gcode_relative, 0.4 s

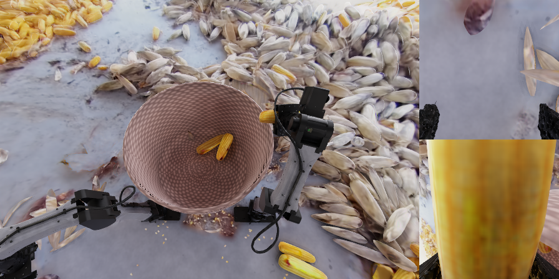R 277 -259 425, 71 10 -70, -70 -4 -71, 52. L -201 571 242, -15 25 -96, 87 50 -1, 78. Camera -130 -38 954, 50 3 -86, 2 -100 -2

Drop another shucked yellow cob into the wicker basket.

T1 G91 G1 X-2.5 Y103.6 Z-12.6 A-2.1 B1.9 C22.4 S11.9
T2 G91 G1 X0.0 Y0.0 Z0.0 A0.0 B0.0 C0.0 S77.7
